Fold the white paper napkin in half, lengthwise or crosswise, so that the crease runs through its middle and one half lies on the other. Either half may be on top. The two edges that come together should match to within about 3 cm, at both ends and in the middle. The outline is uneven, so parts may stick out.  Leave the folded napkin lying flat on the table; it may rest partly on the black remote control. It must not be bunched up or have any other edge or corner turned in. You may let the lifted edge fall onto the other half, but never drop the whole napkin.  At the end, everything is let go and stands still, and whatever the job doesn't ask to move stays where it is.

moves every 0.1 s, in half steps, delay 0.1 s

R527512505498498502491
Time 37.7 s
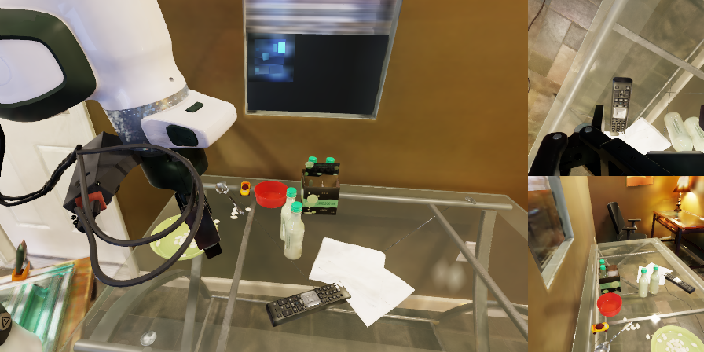C529 R479573330518598508460499591088e357472295

R555524509498496502491
R580534512498494502494
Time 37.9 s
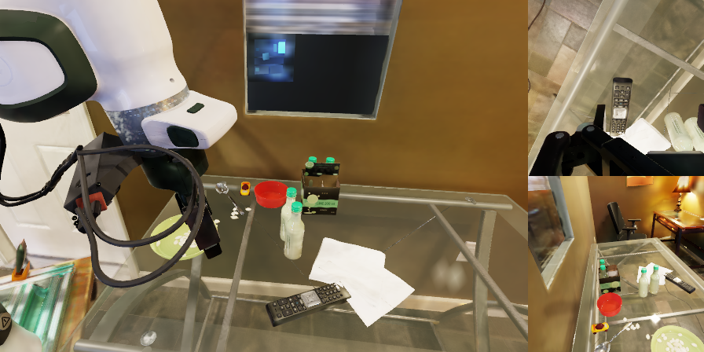C529 R479574330517598508460499591082e358471295

R574530513499494504500
R585534515499494506491
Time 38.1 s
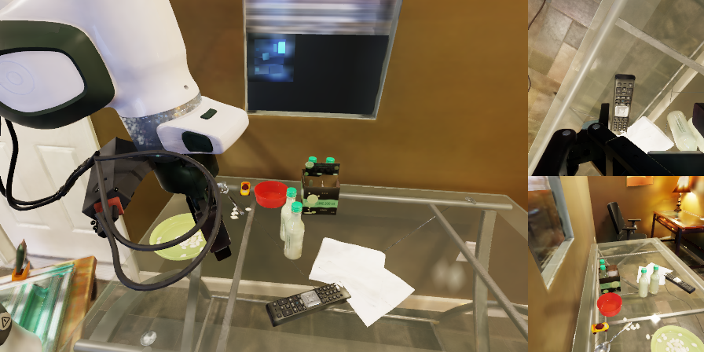C529 R483576330517598508459500591079e363469297

R591534518499492506492
R602536520499492504494
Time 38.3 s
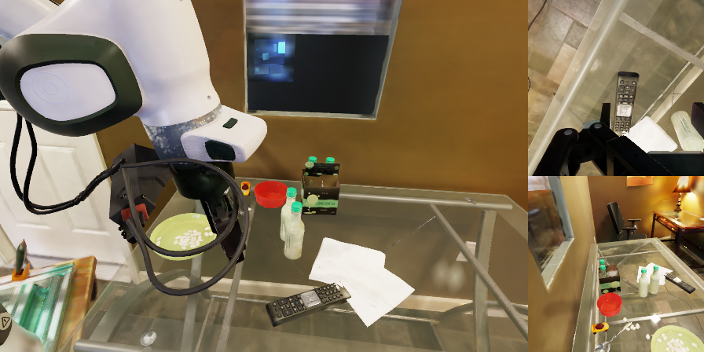C529 R488579331516598507458500591073e371467299

R585528517499494504500
R588532519499494504491
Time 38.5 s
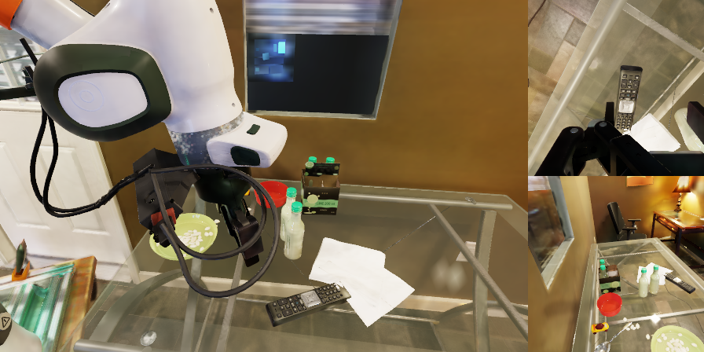C529 R493581331515599506457501590070e378466301

R592534520501492504491
R602536520501492504494
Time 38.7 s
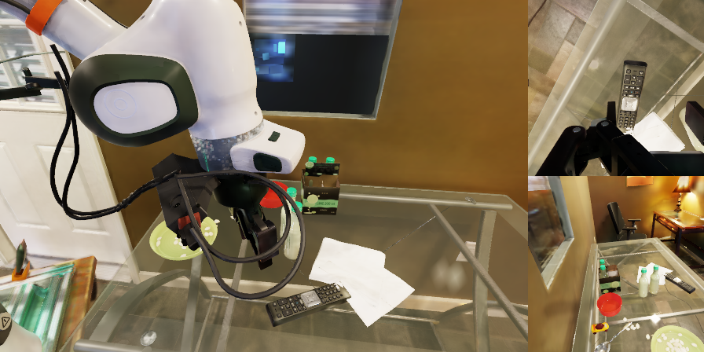C529 R498583332514599506456501590064e385466304

R585528515501494504500
R589532516499494504492
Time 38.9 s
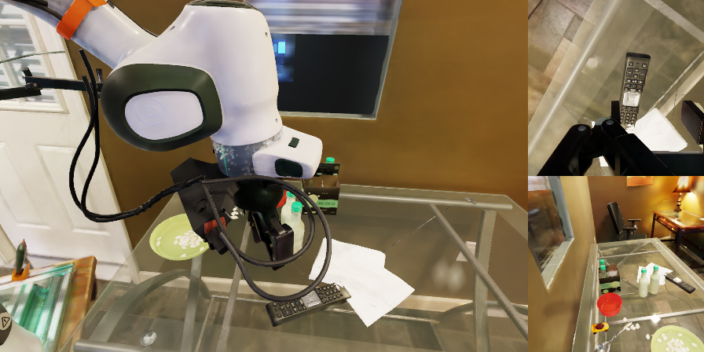C529 R502585333513599506455501589061e390466305

R593534518499492504492
R602536520499492504494
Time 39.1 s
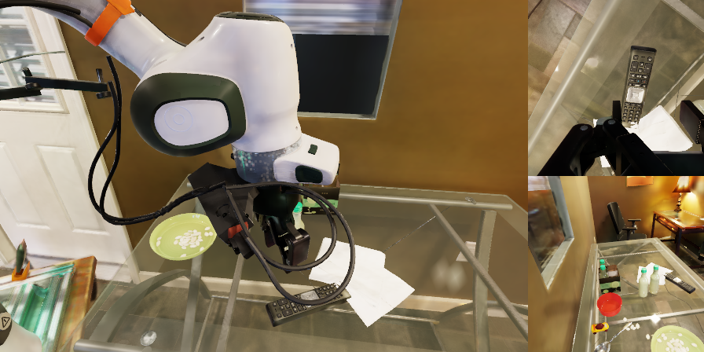C529 R507587334512599505454501589059e397466308

R583528518500494502500
R585532517501494504491
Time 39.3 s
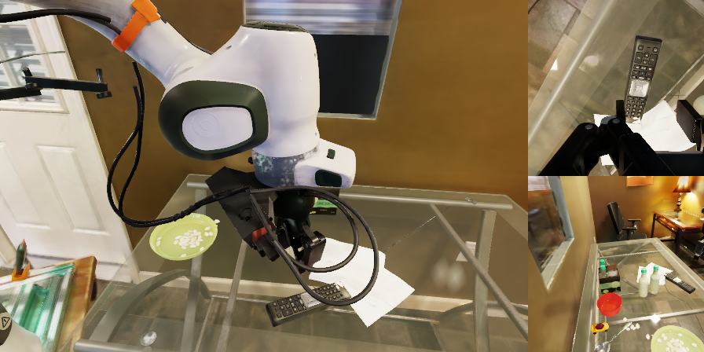C529 R514590335511599505453501588053e405468311

R589534516499492504491
R600536518499492504494
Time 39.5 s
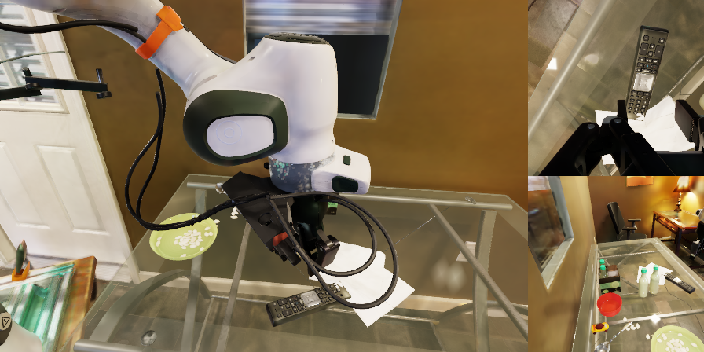C529 R519593336510599505452501588047e410470313

R580528514499492504500
R580534514499494506493
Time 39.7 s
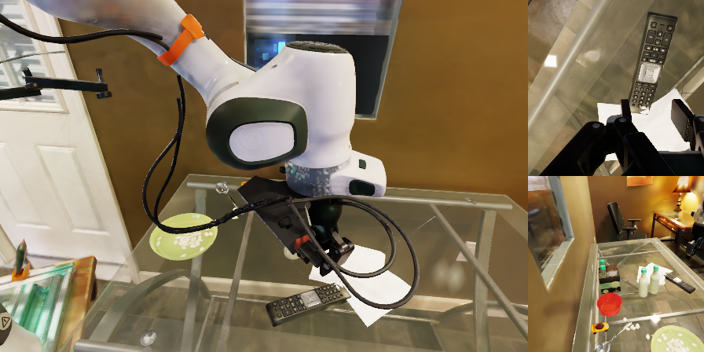C529 R525595337510599504451501587044e416472315

R582536514499494506493
R593538516499494506500
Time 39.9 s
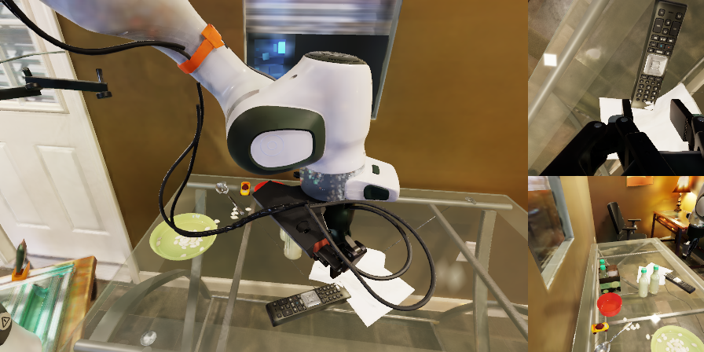C529 R530598338510599504450501586039e421475317

R576530511499494506500
R579536514499494506500
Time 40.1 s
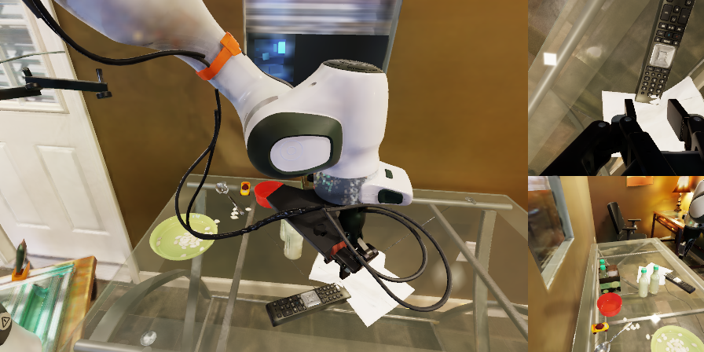C529 R535600339509600503449502586036e426478319

R581542518501496506500
R588546521501496506500
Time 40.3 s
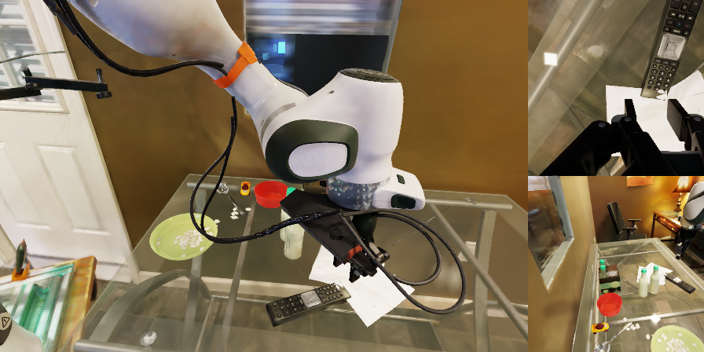C529 R540603339508600503448502586036e431481321

R571538518503496505500
R573544520503496505500
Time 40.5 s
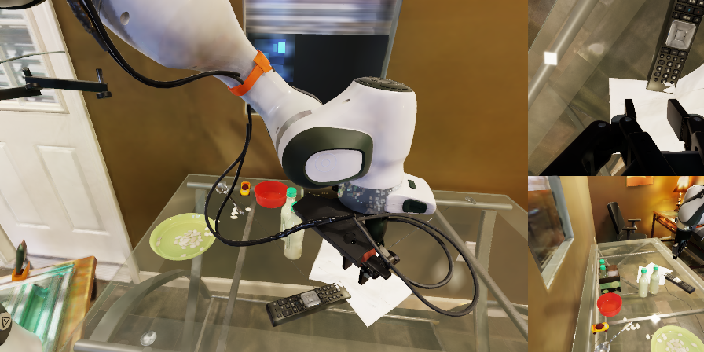C529 R545606341508600502448502585036e435485322

R576546523
R581548524
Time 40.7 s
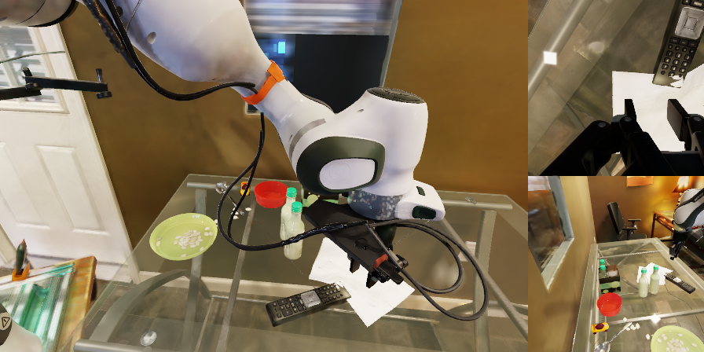C529 R549609341507600502448502585036e440489323

R570540522
R564538522
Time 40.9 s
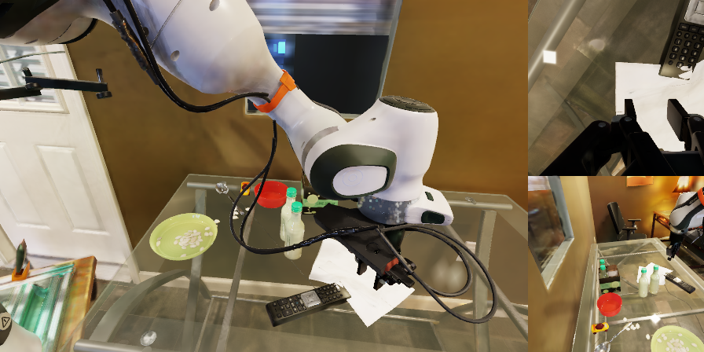C529 R554612343507600502448502585036e444493324

R557532519
R553528518
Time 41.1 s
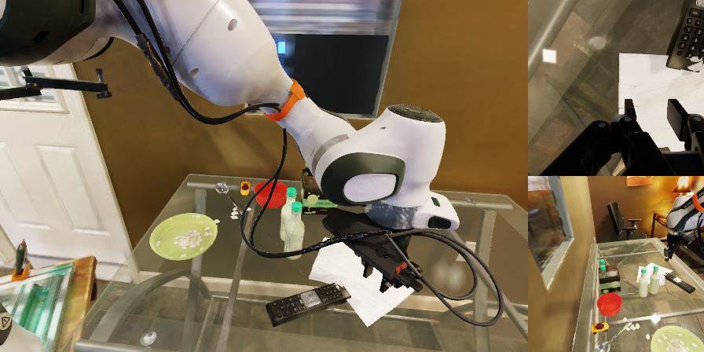C529 R558615344507600502447502585036e447497325

R546524517
R540520514
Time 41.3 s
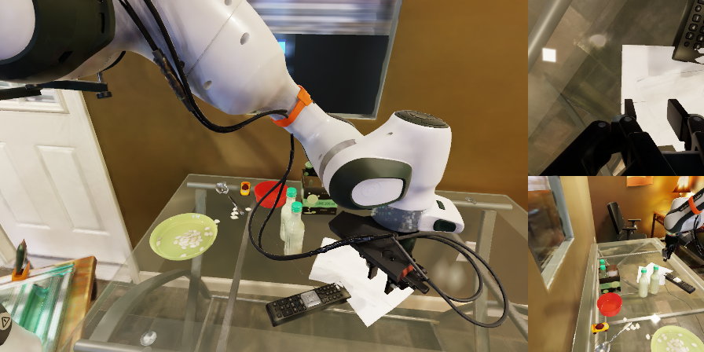C529 R561617345507600502447502585036e449501326

R533516514
R529512512
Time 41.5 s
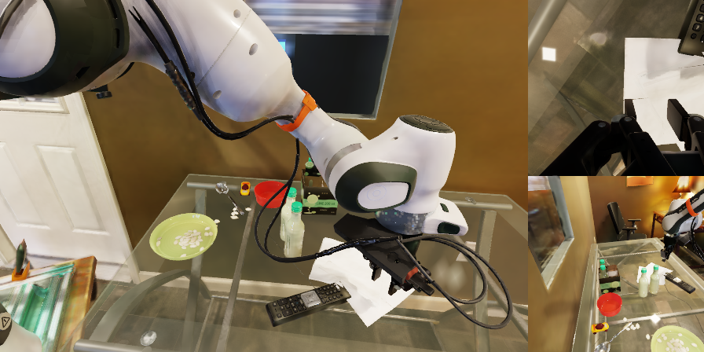C529 R563619345507600502447502585036e451503326

R527510511
R525510511
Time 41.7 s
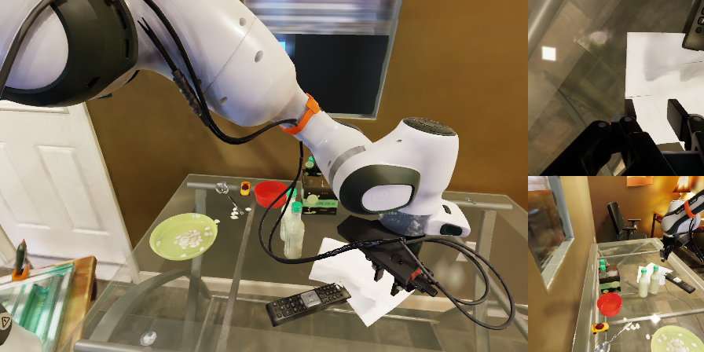C529 R565620346507600502447502585036e452505326

R525510511
R518508510
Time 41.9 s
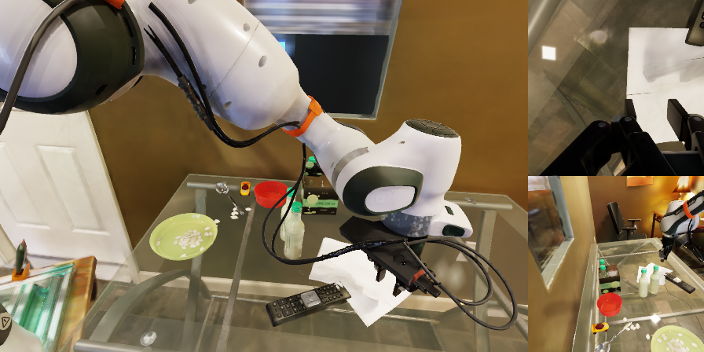C529 R566621346507600502447502585036e453507327

R514504509
R509502506
